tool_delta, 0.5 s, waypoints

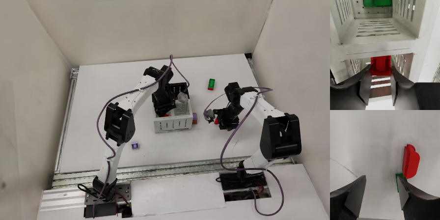R 283 893 468, -25 97 -6, -21 0 98, 53. L -33 856 518, 29 95 -13, 10 -17 -98, 31. Camera 966, -2 85 53, 100 2 0

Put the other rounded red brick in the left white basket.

R500500500500500500501 L499500500500500500515
